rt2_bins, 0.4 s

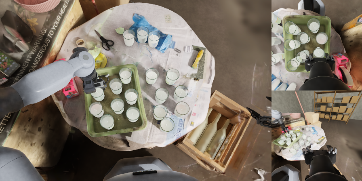R 306 -459 321, 77 28 -58, 37 -93 4, 90. L 500 183 89, -1 0 -100, -12 99 0, 67. Camera 130 19 1038, 35 -3 -94, -10 -100 0

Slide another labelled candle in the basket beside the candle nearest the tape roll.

0 128 128 128 128 128 128 0 136 139 122 128 128 128 100
